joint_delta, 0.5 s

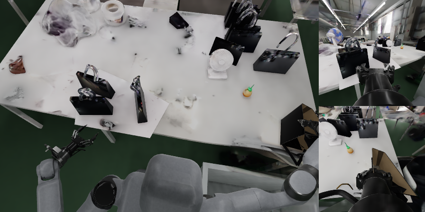R joints 51 24 -100 30 67 -37 -57, 579 -743 194, 55 2 -83, 3 -100 -1, 6. L joints 127 -60 -95 -116 -54 10 51, 297 450 175, 89 -36 -29, -37 -93 1, 88. Camera -3 -5 1269, 43 8 -90, 19 -98 0

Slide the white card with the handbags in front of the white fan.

R535509493491473481475532 L497495508502522474497447
